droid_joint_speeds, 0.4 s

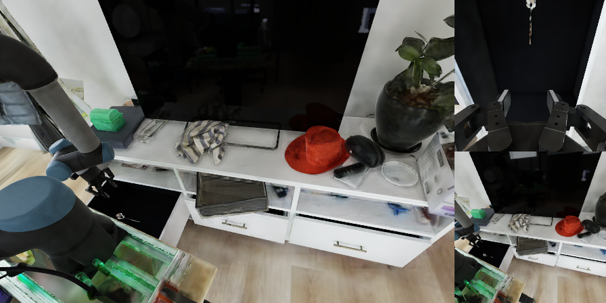R joints -133 -29 116 -166 -104 -50, 249 375 -114, 5 -30 -95, 99 14 1, 50. Camera -35 -472 692, 61 37 -70, 43 -90 -10

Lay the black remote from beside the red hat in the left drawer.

[-0.41, -0.79, 0.42, 0.21, 0.13, 0.45, 0.42]
